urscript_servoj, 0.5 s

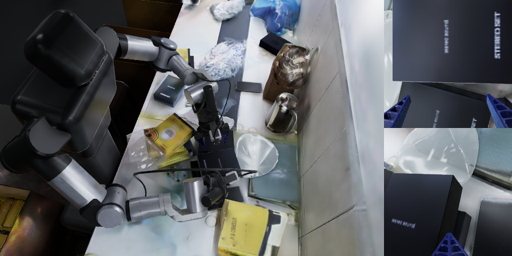R joints -51 -24 23 -61 -69 57 -108, 535 -27 120, 36 64 -67, 59 -72 -37, 0. L joints -48 44 -39 -93 57 71 110, 466 119 134, 30 -32 -90, -90 -42 -15, 89. Camera 491 -474 1159, -11 54 -84, 98 21 0
servoj([-0.8856, -0.4105, 0.4094, -1.0562, -1.2029, 1.0035, -1.8867]) # right
rq_move(255) # right
servoj([-0.8461, 0.7759, -0.6780, -1.6278, 0.9934, 1.2437, 1.9285]) # left
rq_move(35) # left

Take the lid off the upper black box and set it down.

servoj([-0.8454, 0.7687, -0.6878, -1.6041, 0.9905, 1.2317, 1.9507]) # left
rq_move(32) # left
